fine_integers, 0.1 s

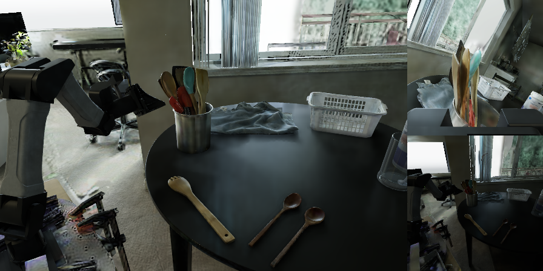R 490 196 185, 99 -6 15, -12 -88 45, 18. Camera 25 -575 518, 58 68 -46, 76 -65 -2
48986,19578,18459,17846,3713,20413,1804

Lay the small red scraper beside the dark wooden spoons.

51224,19804,18178,18130,3865,19992,1952
